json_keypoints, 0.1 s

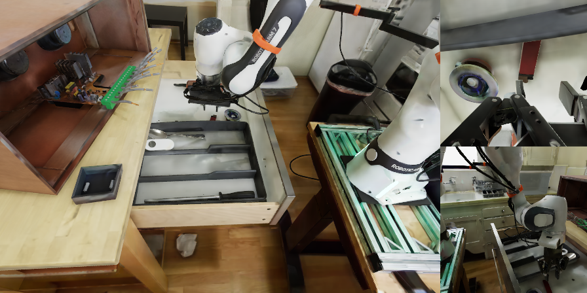R 511 -293 -113, -3 -28 -96, 100 -10 0, 46. Camera 494 381 414, -3 -67 -74, -100 -2 6
{"arm": {"points": [514.3, -259.6, 2.5, 478.4, -289.9, -112.6, 543.7, -296.2, -112.7]}}

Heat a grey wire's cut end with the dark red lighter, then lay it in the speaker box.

{"arm": {"points": [511.9, -258.0, -5.2, 476.0, -288.1, -120.5, 541.3, -294.3, -120.5]}}
